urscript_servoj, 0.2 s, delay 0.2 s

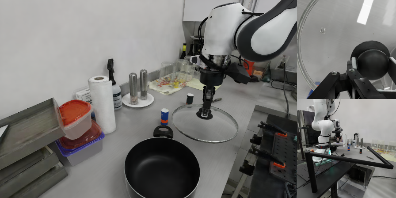R joints 6 -2 13 -152 -1 149 1, 393 145 212, -2 0 -100, -32 95 1, 46. Camera 246 656 523, 56 -68 -48, -77 -64 1
servoj([0.1089, -0.0380, 0.2353, -2.6503, -0.0117, 2.6045, 0.0226])
rq_move(120)

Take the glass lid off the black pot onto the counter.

servoj([0.0542, -0.0172, 0.1770, -2.7512, -0.0445, 2.7428, -0.0667])
rq_move(237)
